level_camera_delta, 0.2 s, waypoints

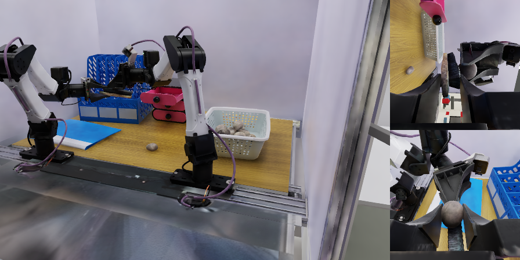R -339 252 1174, -99 1 17, 17 4 99, 34. L -367 287 1180, 95 3 30, 2 -100 2, 32. Camera 493, 0 36 93, 100 0 0

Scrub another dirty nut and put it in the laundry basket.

R504512497495500498466 L500499499500501500468
